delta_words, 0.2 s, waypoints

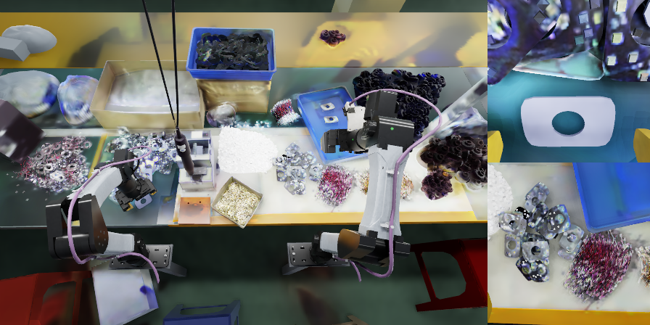R 304 653 402, -3 90 44, 100 2 5, 93. L -379 927 322, 0 100 -1, 78 1 62, 76. Camera 952, 1 89 46, 100 -1 0

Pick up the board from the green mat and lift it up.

L down 5 away 1 tipaway 1 close 1
